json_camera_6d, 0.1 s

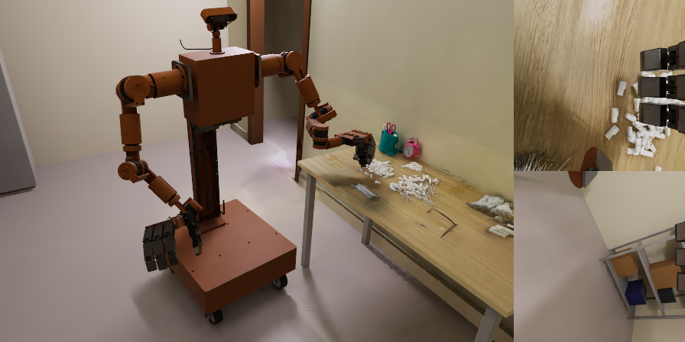R -258 313 1470, 46 89 4, 71 -39 59, 114, tips -129 -30 147, -226 -162 111, -205 -196 107, -176 -221 95. L 529 -39 2007, -1 98 17, 11 -17 98, 70, tips -135 55 132, -163 133 128, -139 162 127, -112 185 116. Base. Camera 987, 0 -88 -47
{"right": {"position": [-0.258, 0.313, 1.470], "rotation": [-0.539, 0.246, 0.806, 0.706, -0.391, 0.591], "gripper": 0.114, "thumb": [-0.129, -0.030, 0.147], "index": [-0.226, -0.162, 0.111], "middle": [-0.205, -0.196, 0.107], "ring": [-0.176, -0.221, 0.095]}, "left": {"position": [0.529, -0.039, 2.007], "rotation": [-0.994, -0.026, 0.103, 0.106, -0.172, 0.979], "gripper": 0.070, "thumb": [-0.135, 0.055, 0.132], "index": [-0.163, 0.133, 0.128], "middle": [-0.139, 0.162, 0.127], "ring": [-0.112, 0.185, 0.116]}, "base": [0.000, 0.000, 0.000]}

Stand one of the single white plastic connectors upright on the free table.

{"right": {"position": [-0.258, 0.313, 1.470], "rotation": [-0.539, 0.246, 0.805, 0.705, -0.390, 0.592], "gripper": 0.114, "thumb": [-0.129, -0.030, 0.147], "index": [-0.225, -0.162, 0.112], "middle": [-0.205, -0.196, 0.107], "ring": [-0.176, -0.221, 0.095]}, "left": {"position": [0.530, -0.036, 2.008], "rotation": [-0.994, -0.019, 0.104, 0.106, -0.179, 0.978], "gripper": 0.069, "thumb": [-0.135, 0.055, 0.132], "index": [-0.163, 0.133, 0.128], "middle": [-0.139, 0.162, 0.127], "ring": [-0.112, 0.185, 0.116]}, "base": [0.000, 0.000, 0.000]}
